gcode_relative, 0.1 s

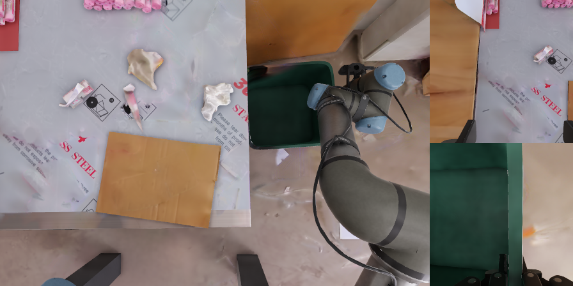R 674 -611 215, -2 17 -99, 7 -98 -17, 12. L 377 377 875, 47 1 -88, 2 -100 0, 88. Camera 448 -206 1320, 7 3 -100, 0 -100 -3

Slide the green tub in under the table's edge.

T1 G91 G1 X2.2 Y6.1 Z0.2 A-0.2 B0.1 C-0.7 S0.0
